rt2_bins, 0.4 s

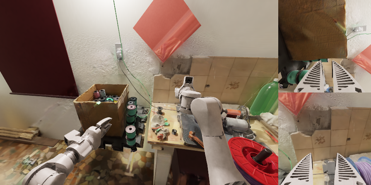R 559 -266 288, 91 -29 -29, -31 -95 0, 76. L 366 198 182, 93 -31 -18, 14 -14 98, 31. Base. Camera -118 27 613, 89 0 -45, 0 -100 0

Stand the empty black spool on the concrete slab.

0 128 128 128 128 128 128 92 128 128 128 128 128 128 188 140 133 136
